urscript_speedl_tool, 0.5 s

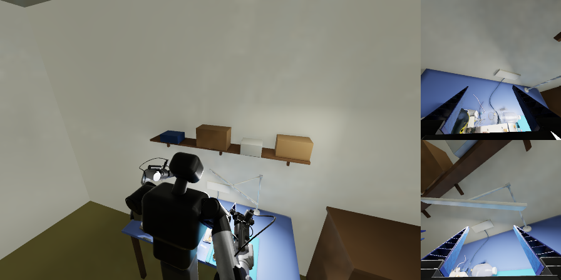R 215 804 832, 21 -11 97, 88 46 -14, 103. L -284 757 1173, 51 41 76, 84 -43 -33, 103. Camera 1150, 0 35 94, 100 0 0

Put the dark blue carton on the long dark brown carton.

speedl(in_tool([0.042, -0.017, 0.024, 0.05, 0.12, 0.12]), a=5) # right
rq_move(0) # right
speedl(in_tool([0.038, -0.001, -0.014, -0.05, 0.04, -0.12]), a=5) # left
rq_move(0) # left
